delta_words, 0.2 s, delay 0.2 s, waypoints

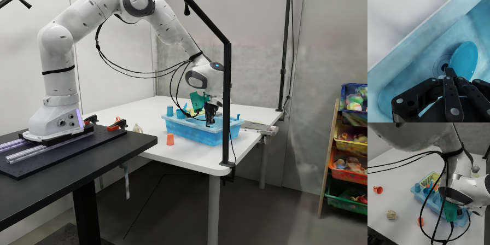R 124 391 1296, -7 91 41, -12 -41 90, 3. Camera 468, 0 28 96, 100 0 0

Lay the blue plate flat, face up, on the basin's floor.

R right 2 down 2 away 6 tipaway 2 ccw 1 tipright 1 close 2
